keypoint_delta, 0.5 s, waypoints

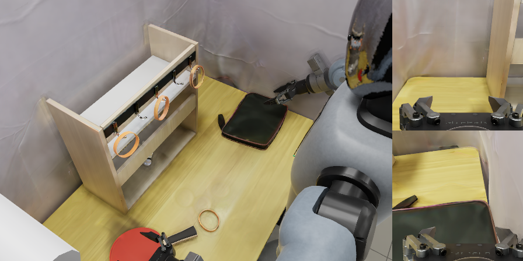R 278 935 978, -66 67 32, 54 13 83, 90. L -162 854 359, -79 35 51, 54 0 84, 85. Camera 1006, 0 75 66, 100 0 0

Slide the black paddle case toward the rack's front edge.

R514552517489485487480487503 L500500500502500504497500496
